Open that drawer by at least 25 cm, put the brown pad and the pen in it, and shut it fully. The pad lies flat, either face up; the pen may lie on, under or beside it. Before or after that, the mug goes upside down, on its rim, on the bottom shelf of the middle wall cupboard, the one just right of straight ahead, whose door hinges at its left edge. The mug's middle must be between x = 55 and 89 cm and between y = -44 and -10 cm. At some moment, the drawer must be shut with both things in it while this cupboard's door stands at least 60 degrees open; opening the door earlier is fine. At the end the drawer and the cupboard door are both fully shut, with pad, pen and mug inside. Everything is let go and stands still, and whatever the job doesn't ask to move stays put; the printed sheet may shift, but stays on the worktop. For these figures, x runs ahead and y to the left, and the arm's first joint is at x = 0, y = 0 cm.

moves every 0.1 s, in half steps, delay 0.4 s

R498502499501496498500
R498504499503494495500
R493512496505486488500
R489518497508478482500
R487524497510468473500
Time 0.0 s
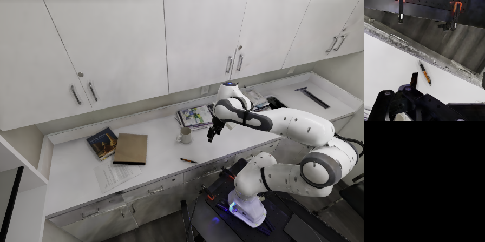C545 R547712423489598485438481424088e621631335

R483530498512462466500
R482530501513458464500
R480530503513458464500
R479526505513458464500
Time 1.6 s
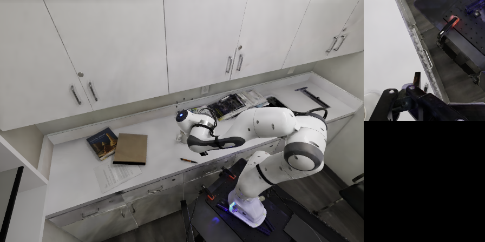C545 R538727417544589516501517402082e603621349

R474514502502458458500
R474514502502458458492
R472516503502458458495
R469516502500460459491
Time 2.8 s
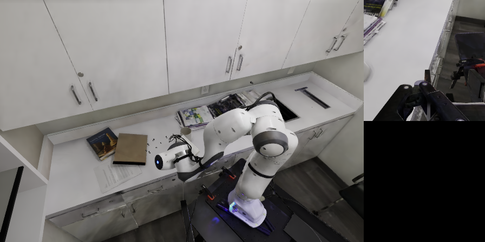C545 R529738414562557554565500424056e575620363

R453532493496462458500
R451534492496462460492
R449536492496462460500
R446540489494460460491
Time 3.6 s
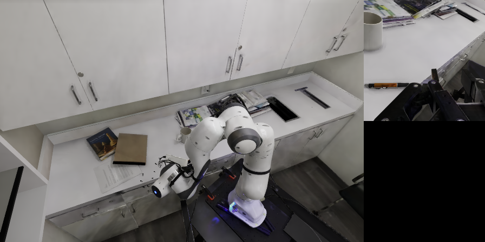C545 R519750411554538575584467456038e553627369

R436554483492462461500
R434558484492460461500
R433560482492460461500
R433562480491460463500
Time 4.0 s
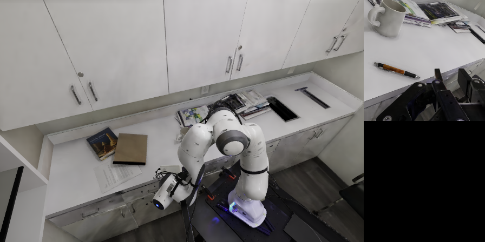C545 R513757408544533583583450476029e543633370

R431564478491460463500
R428568477491460463500
R426572477489460464500
R426578475487460466500
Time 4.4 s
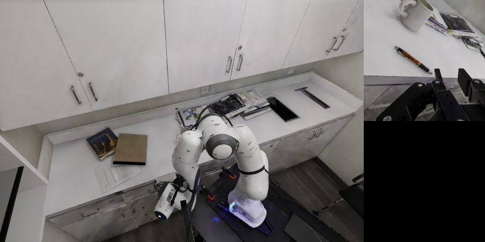C545 R505766405532531589575434495029e534641370

R426580475485460467500
R444560483490470476500
R445558485490470476500
R440562482490468476500
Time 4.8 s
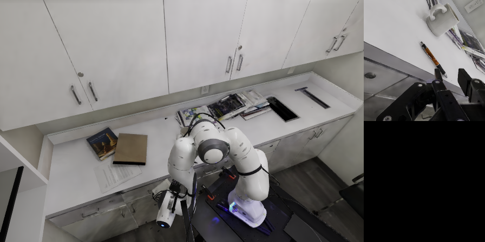C545 R496776402519531593561422514029e527648370

R448550489493474479500
R445556485493470479500
R438564483490466476500
R447554487491472482500
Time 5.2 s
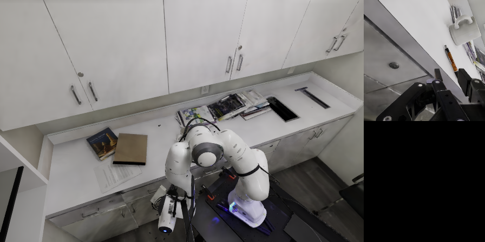C545 R490785399510535593549417526029e522653370

R445558485493470479500
R440564482492466477500
R449552486493472481500
R446558483493468479500
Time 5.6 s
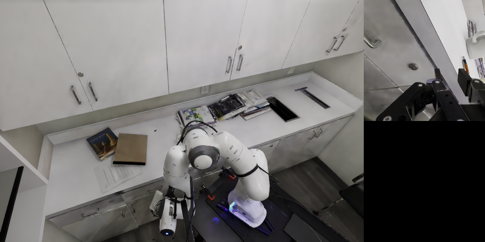C545 R482794396498540592533414538029e519658369

R441564480492464477500
R451550486493470481500
R453550485494472483500
R453548487494472483500
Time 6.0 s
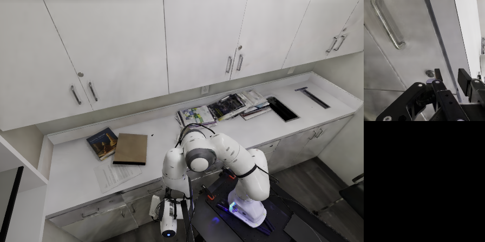C545 R476801393490544589518413546029e516663369

R453548485494470483500
R463536491497478486500
R467532492497480488500
R469528491498482490500
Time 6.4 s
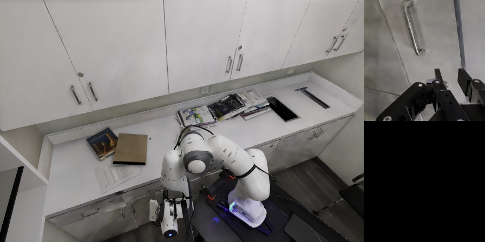C545 R470809390481549585503414551029e515667370

R469526491498482492500
R471524493498482492500
R474524494498484492500
R478518495499488494500
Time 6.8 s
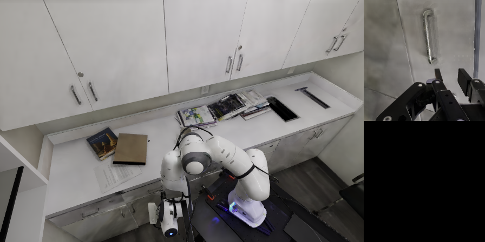C545 R466814389476553581492415553029e514669370

R479518497499488494500
R476518496499488494500
R478516495499488494500
R481512499499490496500
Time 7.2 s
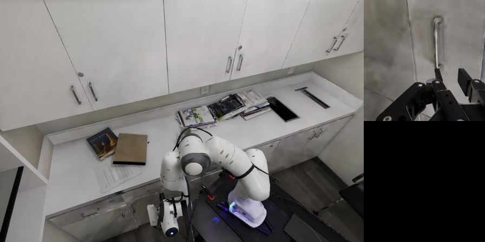C545 R464817388473555579486416553029e513671370

R483510498500492498500
R485506500
R487506499
R487506499
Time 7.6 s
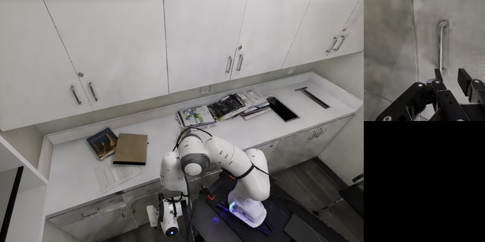C545 R463818387471556578482417553029e513672370

R488504501
R490504501
R494502500
hold
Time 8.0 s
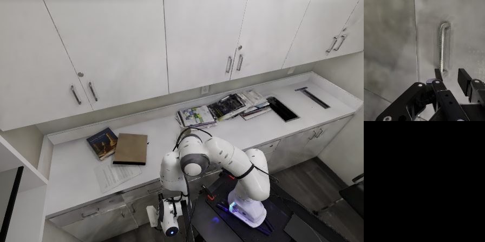C545 R462819387470556577481417553029e512672370

hold
hold
hold
hold
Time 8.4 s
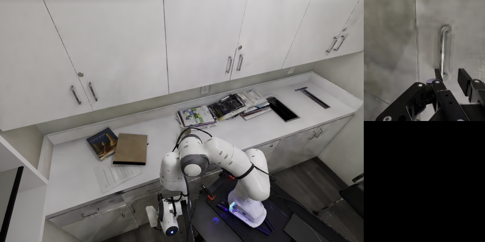C545 R461820387469556577480417552029e512672370

R498504509
R496510516
R487522532502500501500
R483534546505500503500
R485530539
R485534537
R486532533
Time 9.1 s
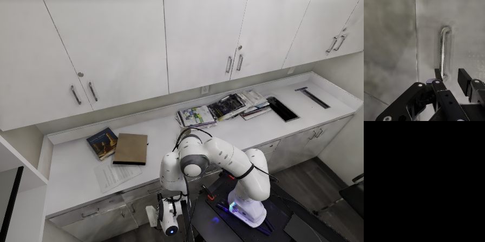C545 R460820388469556577480417552029e512673370

R484530533
R488524526499500502500
R489522523
R492518518
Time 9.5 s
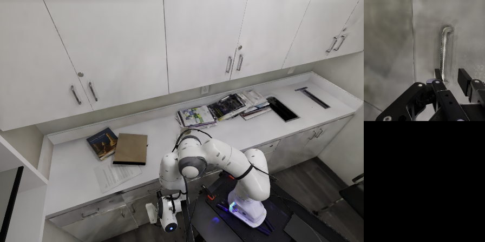C545 R458824394468554578479416550029e511677371

R492516518
R494516518
R494514518
R496514517
